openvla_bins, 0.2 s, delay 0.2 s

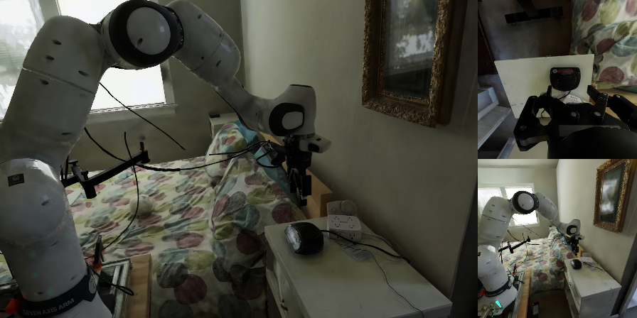R 185 125 898, 5 94 32, -13 -32 94, 84. Camera 602, -6 -94 -33

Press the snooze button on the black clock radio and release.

128 128 128 128 128 128 255
